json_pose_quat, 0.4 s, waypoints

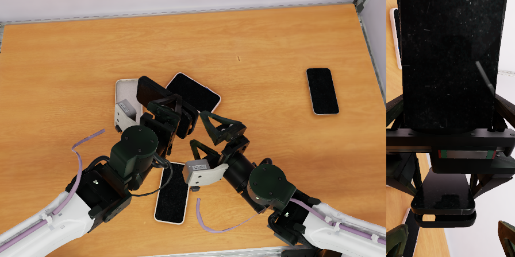R 274 -34 210, 80 59 -10, 29 -24 93, 91. L 325 23 200, 80 -45 -40, 31 -25 92, 75. Camera 58 -6 816, 35 -2 -94, -7 -100 -1
{"right": {"position": [0.274, -0.034, 0.210], "rotation": [0.188, 0.454, 0.587, 0.644], "gripper": 0.091}, "left": {"position": [0.325, 0.023, 0.200], "rotation": [0.464, 0.735, 0.398, 0.294], "gripper": 0.075}}

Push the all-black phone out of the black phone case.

{"right": {"position": [0.276, -0.024, 0.204], "rotation": [0.192, 0.456, 0.590, 0.638], "gripper": 0.092}, "left": {"position": [0.325, 0.023, 0.202], "rotation": [0.466, 0.736, 0.398, 0.287], "gripper": 0.060}}
